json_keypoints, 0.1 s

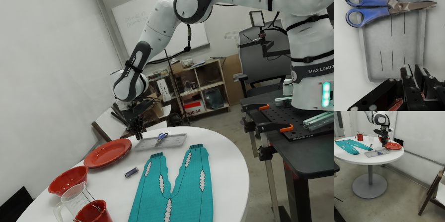R 717 -184 63, 1 2 -100, 28 96 2, 13. Camera 346 679 439, 21 -93 -30, -95 -11 -30
{"arm": {"points": [715.8, -186.0, 182.7, 712.2, -199.5, 62.4, 721.5, -168.2, 63.0]}}

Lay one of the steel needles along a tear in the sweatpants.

{"arm": {"points": [718.7, -192.3, 175.6, 713.6, -207.1, 55.6, 723.2, -176.4, 55.7]}}
